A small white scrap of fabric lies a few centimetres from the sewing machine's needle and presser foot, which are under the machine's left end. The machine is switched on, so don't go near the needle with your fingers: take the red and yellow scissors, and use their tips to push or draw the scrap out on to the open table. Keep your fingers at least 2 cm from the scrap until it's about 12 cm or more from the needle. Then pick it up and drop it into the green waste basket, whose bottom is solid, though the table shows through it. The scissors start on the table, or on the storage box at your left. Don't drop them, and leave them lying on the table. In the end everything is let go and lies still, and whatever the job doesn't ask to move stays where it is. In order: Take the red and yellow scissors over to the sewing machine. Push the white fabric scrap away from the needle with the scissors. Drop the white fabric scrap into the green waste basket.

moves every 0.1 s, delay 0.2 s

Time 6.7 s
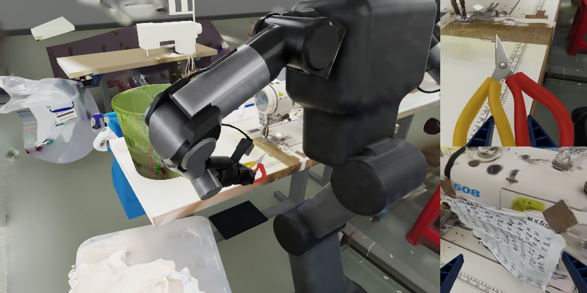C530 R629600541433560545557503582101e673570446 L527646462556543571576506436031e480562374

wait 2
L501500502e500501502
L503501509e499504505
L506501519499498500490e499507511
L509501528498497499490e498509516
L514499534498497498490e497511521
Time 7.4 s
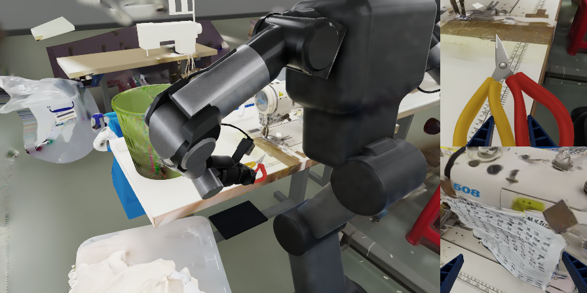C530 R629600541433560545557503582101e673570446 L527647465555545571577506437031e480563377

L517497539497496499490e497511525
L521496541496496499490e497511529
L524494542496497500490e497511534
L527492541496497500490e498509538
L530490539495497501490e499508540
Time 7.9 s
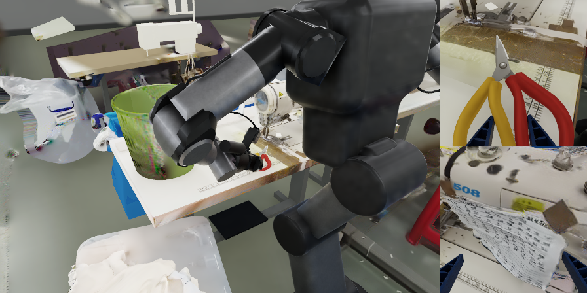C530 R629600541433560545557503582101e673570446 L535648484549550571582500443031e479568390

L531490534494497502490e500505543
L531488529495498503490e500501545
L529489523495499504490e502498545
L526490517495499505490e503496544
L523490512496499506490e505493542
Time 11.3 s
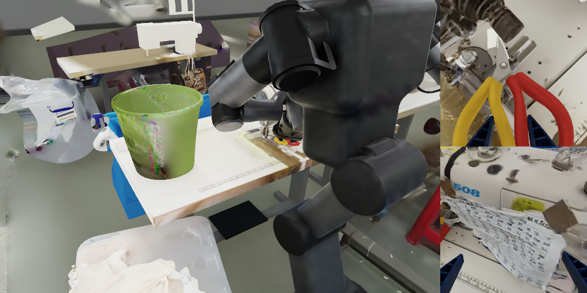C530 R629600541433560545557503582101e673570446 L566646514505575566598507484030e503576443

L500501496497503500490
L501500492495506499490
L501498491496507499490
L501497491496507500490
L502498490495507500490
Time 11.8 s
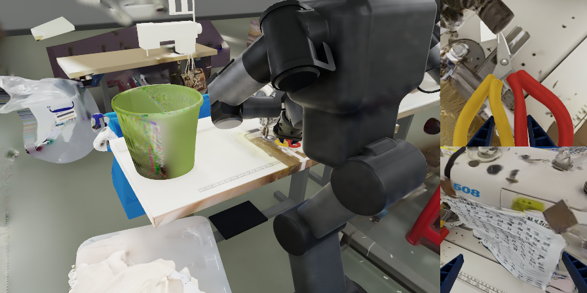C530 R629600541433560545557503582101e673570446 L567646511510578561597505477030e502574444

L502498490496507499490
L502498490496508499490
L502498490495508500490
L503498489496507500490
L503499489497507500490
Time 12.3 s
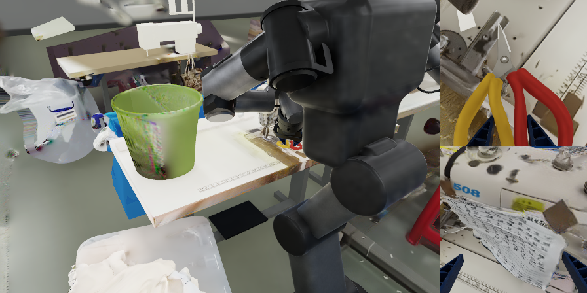C530 R629600541433560545557503582101e673570446 L568645506519583552593502463030e497570445

L503500488497508500490
L503500488497508500490
L503500488497507500490
L503500488497507500490
L504500487497507501490
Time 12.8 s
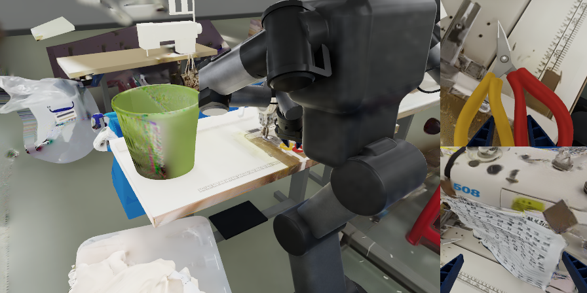C530 R629600541433560545557503582101e673570446 L571645500526586544587499451030e495566447

L504500488497507501490
L502500492498505500490
L502500493498504500490
L502500491498505500490
L503500491498505500490
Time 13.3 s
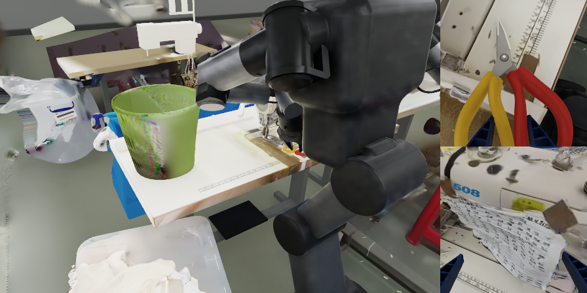C530 R629600541433560545557503582101e673570446 L572645495530588537582497442030e493563448

L501500495
L501500495499503501490
L502500493499504501490
L503500493499503500490
L504500493499503500490
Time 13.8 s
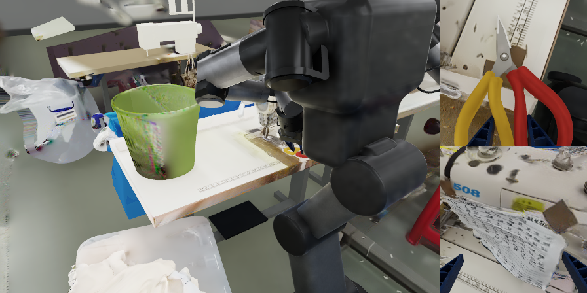C530 R629600541433560545557503582101e673570446 L573645492531589533578496437030e493562449

L503500494499503500490
L501494496
L498488497
L496485499
L498491500
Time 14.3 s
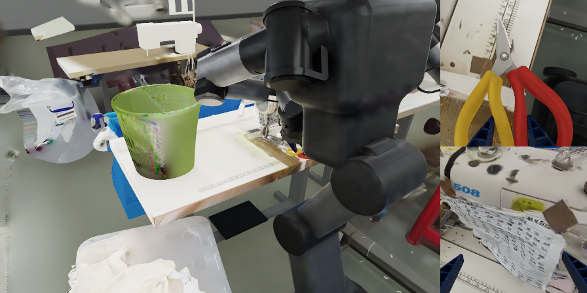C530 R629600541433560545557503582101e673570446 L574643489533589531575495434029e493560450

L499497500
hold
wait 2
L497500502500499499490e496501495
L488501506503497495490e485506481
L475504510506495490490e472512460
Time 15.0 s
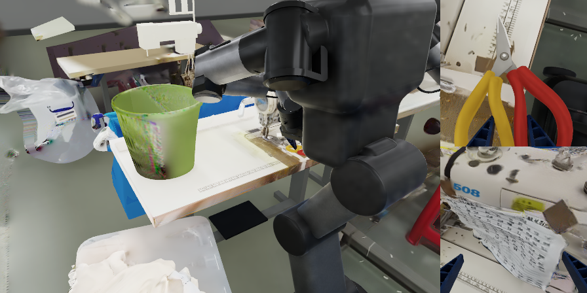C530 R629600541433560545557503582101e673570446 L573641489533589531575495435029e489559446

L459509506509493490490e466514442
L446512498511492492490e467510431
L442513485510494495490e472504427
L443512477509496499490e480498431
L455510474507498501490e487494445
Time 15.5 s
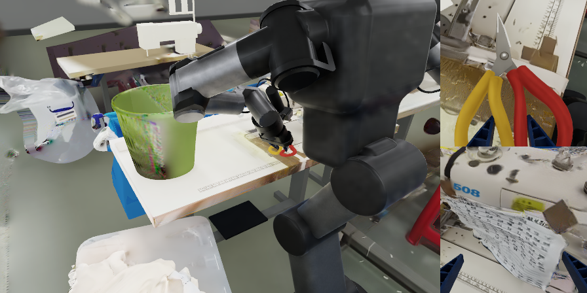C530 R629600541433560545557503582101e673570446 L552644491541576550580495441029e477563424

L473507480503499501490e494494466
L490502490e498498486
L499499498
hold
hold
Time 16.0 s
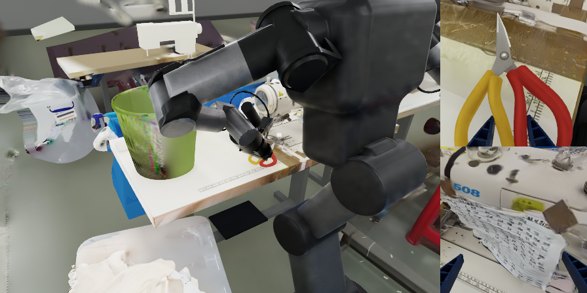C530 R629600541433560545557503582101e673570446 L539647484539573555581500442029e472561405

hold
L501506500501500499490
L500511500
L499510499501500500490
L501508499503500499490
L501510500503500497490
L500509499506500495490
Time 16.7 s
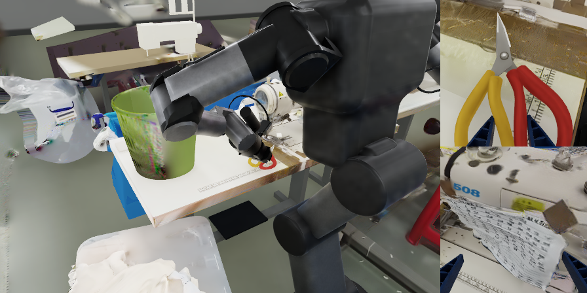C530 R629600541433560545557503582101e673570446 L539650484541571558581501442029e474564402

L500505499510500493490
L500504497511499492490
L498505497510499492490
L498505497510499492490
L498505498510499493490
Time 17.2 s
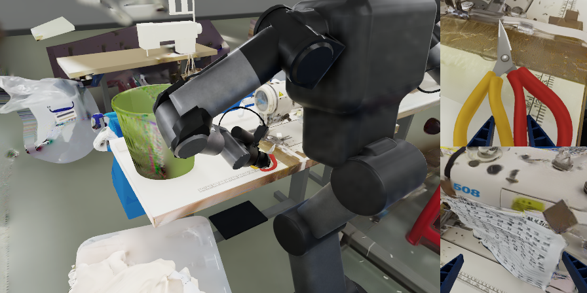C530 R629600541433560545557503582101e673570446 L540651484550553569581500441029e478569394

L498499498504499497490
L498493498
L499492500
L500491501498500501490
L500488501496500503490
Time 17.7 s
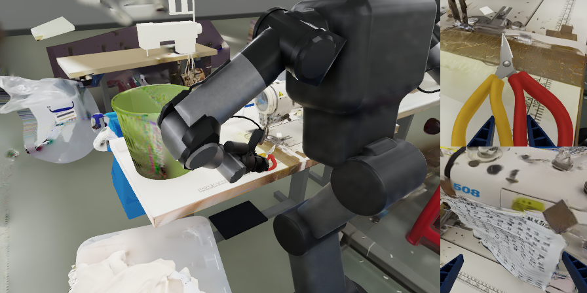C530 R629600541433560545557503582101e673570446 L539650484552545573581500442029e480571390

L501484501496501503490
L501487500497501502490
L500493500
L501498500
hold
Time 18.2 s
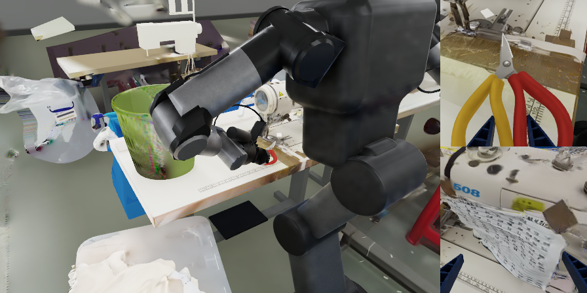C530 R629600541433560545557503582101e673570446 L539644484550551570581500442029e477567391

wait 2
L505499504498499501490
L509498508497497502490
L513495510498497501490
L513496509498497501490
L510498507
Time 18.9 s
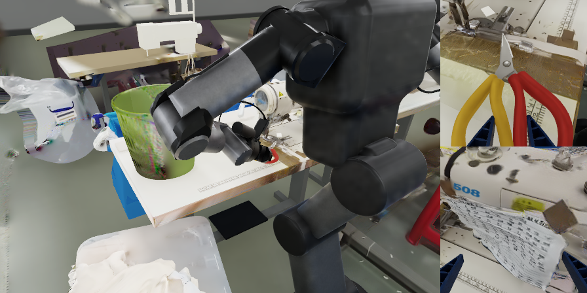C530 R629600541433560545557503582101e673570446 L542644486547555570583500444029e478568392

L510497507499498500490
L509498508498496501490
L513496510498496501490
L513497509498496501490
L512497509498496501490
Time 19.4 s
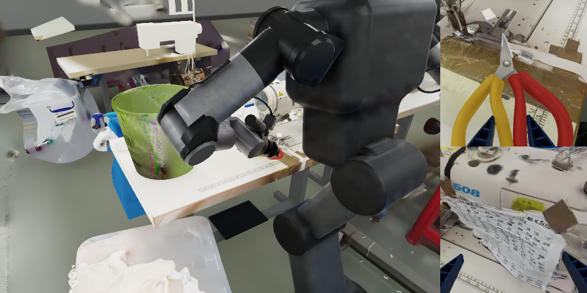C530 R629600541433560545557503582101e673570446 L547643490541559570586500449029e482574394

L511498509498495501490
L511498510498494501490
L512498510498494500490
L512498510498495500490
L511498509498495501490
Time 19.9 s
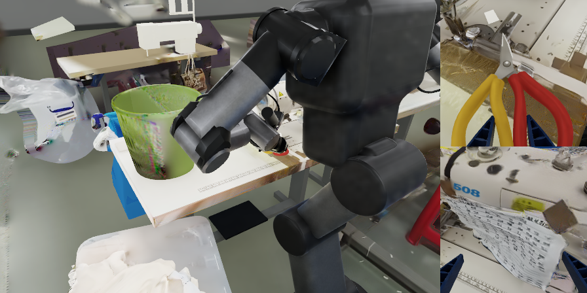C530 R629600541433560545557503582101e673570446 L552643495533563571590500457029e489581397

L511499510499494501490
L511499510499494500490
L510501510498494500490
L509501511497493501490
L507500508498495501490
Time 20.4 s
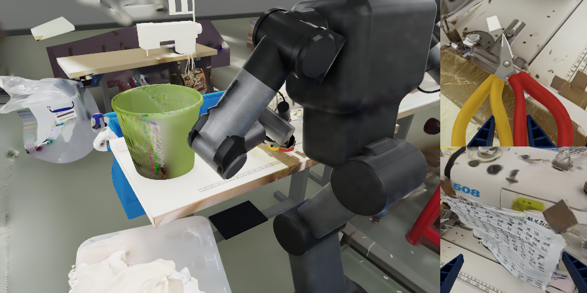C530 R629600541433560545557503582101e673570446 L557642500525565572594501467029e499587400

L507500508499495500490
L506503509498493500490
L509502511498493500490
L508501511498493501490
L508502511499493501490
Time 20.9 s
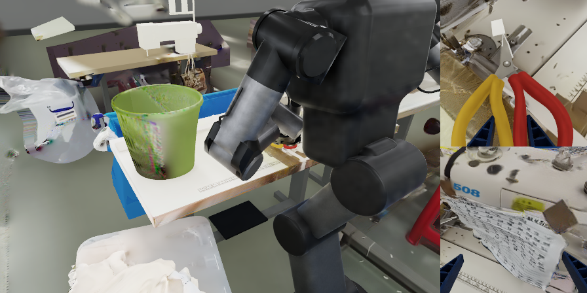C530 R629600541433560545557503582101e673570446 L561643505516568571597501477029e509592405

L508503512499492500490
L507504511498492500490
L505502508499495500490e508501514
L504502508499495500490e504499515
L503503510500495501490
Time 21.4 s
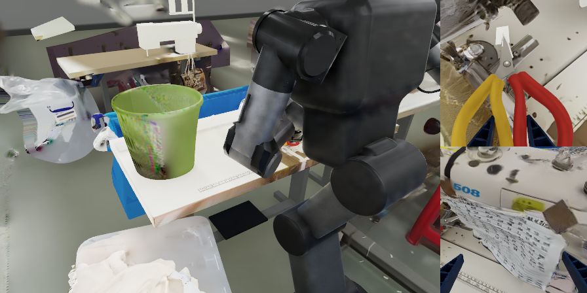C530 R629600541433560545557503582101e673570446 L565644510507570571600500490029e520595410

L505502510500495501490
L503502505500497501490
L502503503499498500490e497497513
L502505503498498500490e494496517
L500503504497499501490
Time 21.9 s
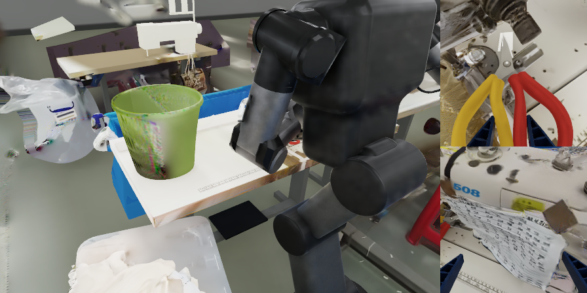C530 R629600541433560545557503582101e673570446 L567645514501571571600500498029e523595416

L500502501495500500490
L500501498495502500490
L500500496496503500490e486494512
L501499495497504500490e482493513
L499499495497505501490
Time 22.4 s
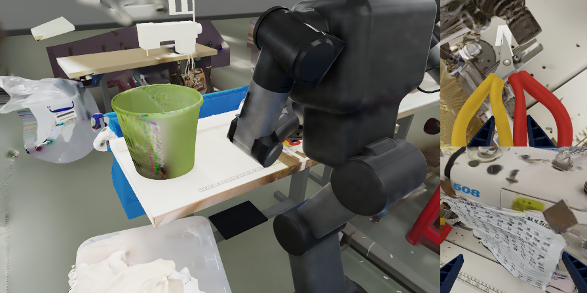C530 R629600541433560545557503582101e673570446 L567646513502576565600500497029e521593421

L500499495497505501490
L499499497498503501490
L499499498498502500490
L500499497498503500490e488493509
L500499496498503500490e486492511
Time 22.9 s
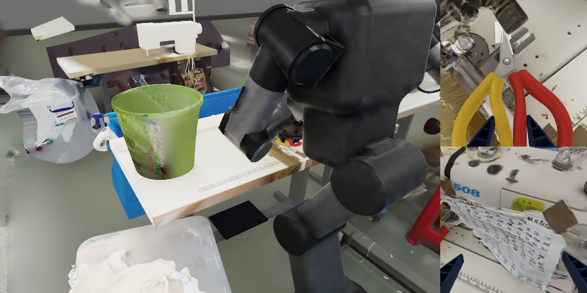C530 R629600541433560545557503582101e673570446 L567645511506579561599500490029e515591425

L500499496498504501490
L500499496498503501490
L499500498
L500500497499502500490
L500500496498503500490e490493507
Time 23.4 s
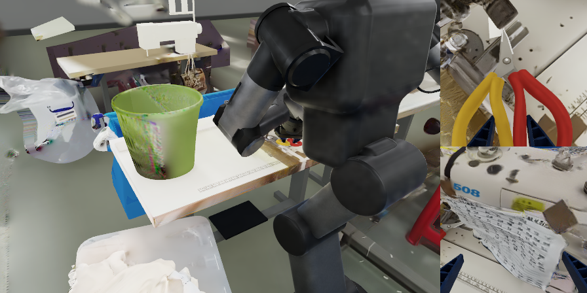C530 R629600541433560545557503582101e673570446 L568645510509580559599500485029e511588428

L500500496498503500490e489492510
L500499497498504501490
L500499497498504501490
L500499498
hold
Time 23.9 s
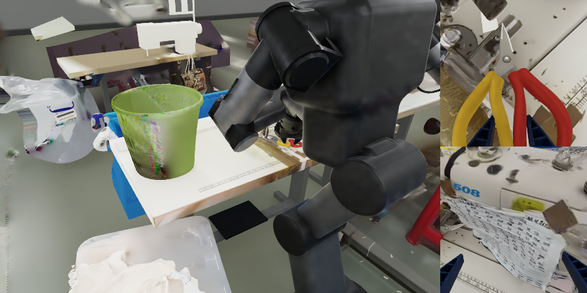C530 R629600541433560545557503582101e673570446 L568644508512583555598499479029e508586431

hold
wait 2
L497498500501503507490
L495495500503507515490
L497495503503507517490
L496497504503506516490
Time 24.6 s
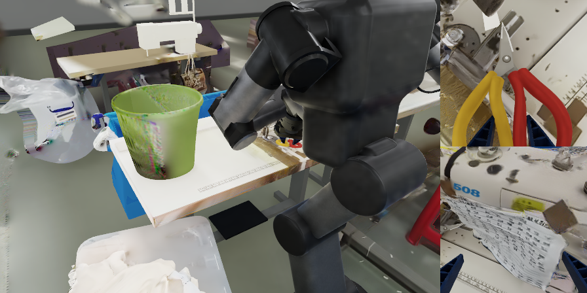C530 R629600541433560545557503582101e673570446 L566644507505583556596511475029e509585434

L493500507502504515490
L492501509502503515490e509491520
L494501509501503510490e506490518
L495502507499503506490
L496502504497501504490
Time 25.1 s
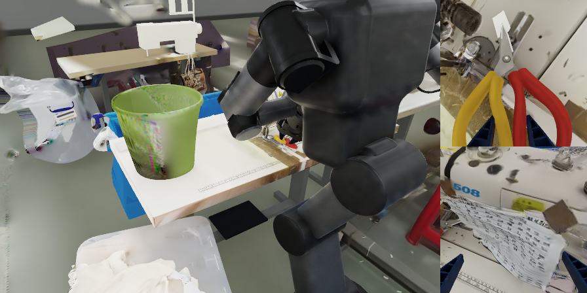C530 R629600541433560545557503582101e673570446 L563643511489580559588535468029e514582441

L499501502496500503490
L500502504498501502490
L501503506501502502490
L502503507502504502490
L502503508501506502490e498492509
